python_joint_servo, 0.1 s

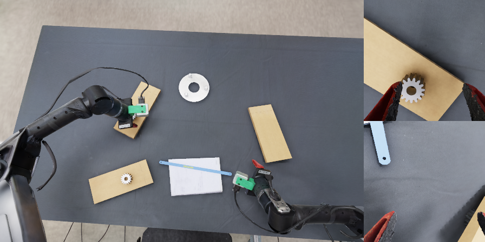R joints -2 118 -29 -79 -85 17, 307 -259 66, 55 8 -83, 81 -27 52, 79. L joints -31 148 -94 3 71 32, 513 189 98, 2 -23 -97, -100 -9 0, 59. Camera 310 -7 872, 24 1 -97, -1 -100 -1
right.servo_j([-0.031, 2.059, -0.509, -1.375, -1.489, 0.293])
right.gripper.move(0.079)
left.servo_j([-0.537, 2.585, -1.643, 0.051, 1.244, 0.556])
left.gripper.move(0.059)

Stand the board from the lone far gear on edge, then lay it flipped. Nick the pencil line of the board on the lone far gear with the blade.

right.servo_j([-0.095, 2.024, -0.497, -1.500, -1.485, 0.299])
right.gripper.move(0.080)
left.servo_j([-0.540, 2.579, -1.580, 0.077, 1.275, 0.528])
left.gripper.move(0.060)
